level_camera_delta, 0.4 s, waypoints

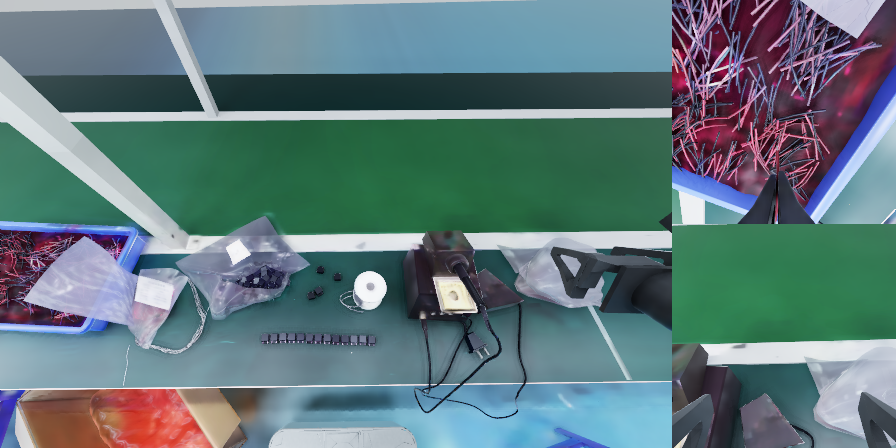R 382 348 168, 1 56 83, 100 1 -2, 89. L -724 477 163, -12 97 20, 22 23 -95, 2. Camera 605, 0 84 54, 100 0 0

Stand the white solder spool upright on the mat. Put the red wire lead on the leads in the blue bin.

R498500499500500499501 L481563506501500499498
